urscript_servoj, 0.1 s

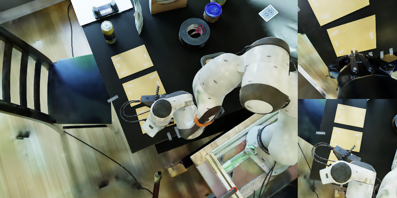R joints 17 30 23 -139 -40 164 -75, 321 344 41, 1 2 -100, -47 -88 -2, 13. Camera 152 485 1383, 22 -12 -97, -54 -84 -1
servoj([0.2942, 0.5213, 0.4058, -2.4198, -0.6945, 2.8555, -1.3089])
rq_move(218)

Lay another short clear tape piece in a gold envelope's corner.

servoj([0.2218, 0.5040, 0.3593, -2.3790, -0.5299, 2.8022, -1.1370])
rq_move(246)
